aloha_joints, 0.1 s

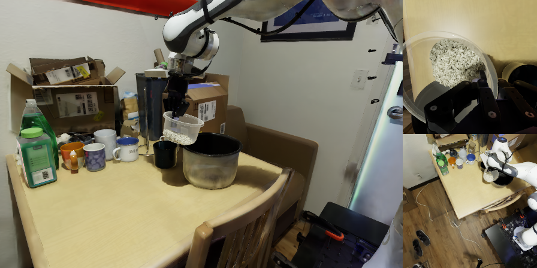R joints -18 31 18 -89 2 115 94, 676 -4 229, -6 19 -98, 99 -13 -8, 7. Camera 112 493 456, 62 -72 -33, -74 -67 6
[-0.322, 0.547, 0.311, -1.551, 0.038, 2.007, 1.632, 0.09]

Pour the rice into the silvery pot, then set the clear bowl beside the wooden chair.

[-0.412, 0.657, 0.313, -1.365, 0.163, 1.862, 1.602, 0.00]
